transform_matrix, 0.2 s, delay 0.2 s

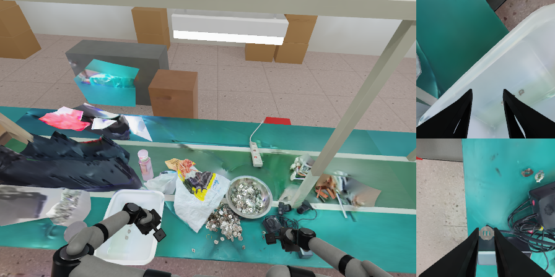R 286 -316 107, -2 0 -100, 100 9 -2, 20. L 299 325 139, 0 0 -100, -75 66 0, 40. Camera -82 54 1170, 70 3 -71, 7 -100 3
right matrix: -0.088 0.996 -0.016 0.286 0.996 0.088 0.002 -0.316 0.003 -0.016 -1.000 0.107; gripper: 0.020
left matrix: -0.657 -0.754 0.001 0.299 -0.754 0.657 0.001 0.325 -0.002 -0.001 -1.000 0.139; gripper: 0.040

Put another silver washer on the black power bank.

right matrix: -0.040 0.999 -0.007 0.290 0.999 0.040 -0.004 -0.340 -0.004 -0.007 -1.000 0.113; gripper: 0.008
left matrix: -0.811 -0.585 0.005 0.305 -0.585 0.811 -0.001 0.271 -0.003 -0.004 -1.000 0.137; gripper: 0.041
